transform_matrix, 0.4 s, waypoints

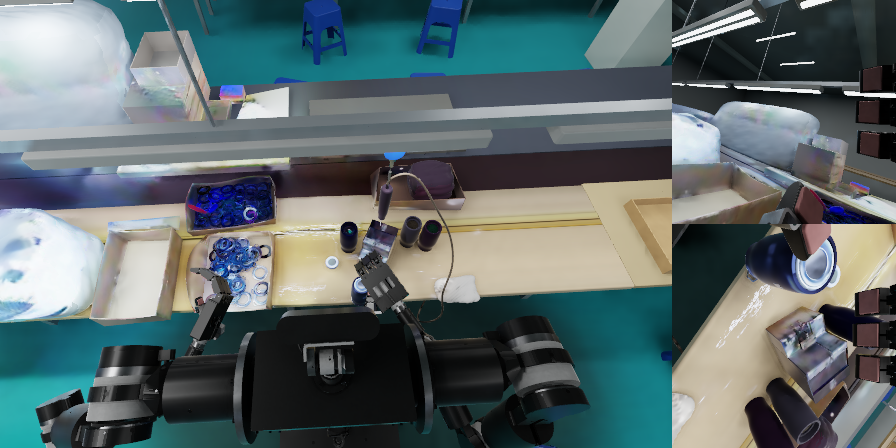R 371 -153 230, 26 78 -57, 95 -30 2, 76, tips -28 90 162, -11 169 193, -15 193 169, -14 212 140. L 365 481 271, 81 1 -59, -59 -2 -81, 83, tips -27 -96 160, -5 -182 188, -12 -206 164, -11 -223 134. Camera -98 -11 1467, 51 -2 -86, -6 -100 -1
right matrix: 0.158 0.953 0.257 0.371 0.549 -0.301 0.779 -0.153 0.821 0.018 -0.571 0.230; gripper: 0.076; thumb: -0.028 0.090 0.162; index: -0.011 0.169 0.193; middle: -0.015 0.193 0.169; ring: -0.014 0.212 0.140
left matrix: 0.020 -0.589 0.808 0.365 -1.000 -0.017 0.012 0.481 0.006 -0.808 -0.590 0.271; gripper: 0.083; thumb: -0.027 -0.096 0.160; index: -0.005 -0.182 0.188; middle: -0.012 -0.206 0.164; ring: -0.011 -0.223 0.134

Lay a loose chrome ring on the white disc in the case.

right matrix: 0.158 0.953 0.257 0.367 0.551 -0.301 0.779 -0.159 0.820 0.018 -0.573 0.234; index: -0.010 0.169 0.194
left matrix: 0.020 -0.590 0.807 0.365 -1.000 -0.017 0.012 0.481 0.007 -0.807 -0.590 0.271; gripper: 0.082; thumb: -0.028 -0.096 0.160; index: -0.006 -0.182 0.188; ring: -0.012 -0.223 0.134
